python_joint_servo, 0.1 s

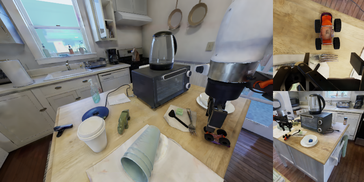R joints 8 -2 3 -153 0 149 -5, 397 76 85, -4 0 -100, -28 96 1, 75. Camera 381 411 351, 71 -53 -47, -63 -77 -7
arm.servo_j([0.142, -0.032, 0.044, -2.673, -0.005, 2.598, -0.084])
arm.gripper.move(0.075)

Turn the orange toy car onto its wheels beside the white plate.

arm.servo_j([0.163, -0.107, 0.031, -2.747, -0.007, 2.633, -0.128])
